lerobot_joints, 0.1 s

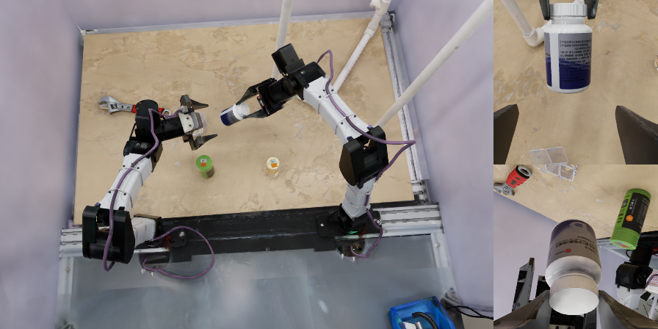R joints 26 108 96 -56 -39 92, 327 1 208, -1 69 -72, -85 -38 -35, 38. L joints -12 73 41 7 58 36, 304 106 193, 30 -93 -23, -94 -25 -23, 86. Camera -123 19 1215, 27 -1 -96, -6 -100 -1
{"right_j1.pos": 25.6, "right_j2.pos": 108.1, "right_j3.pos": 96.1, "right_j4.pos": -55.6, "right_j5.pos": -38.6, "right_j6.pos": 91.6, "right_grip.pos": 44, "left_j1.pos": -11.8, "left_j2.pos": 72.9, "left_j3.pos": 41.5, "left_j4.pos": 6.6, "left_j5.pos": 57.6, "left_j6.pos": 35.8, "left_grip.pos": 99}

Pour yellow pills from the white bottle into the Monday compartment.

{"right_j1.pos": 25.6, "right_j2.pos": 108.1, "right_j3.pos": 96.2, "right_j4.pos": -55.4, "right_j5.pos": -38.6, "right_j6.pos": 91.3, "right_grip.pos": 0, "left_j1.pos": -11.8, "left_j2.pos": 72.9, "left_j3.pos": 41.5, "left_j4.pos": 6.6, "left_j5.pos": 57.6, "left_j6.pos": 35.8, "left_grip.pos": 100}
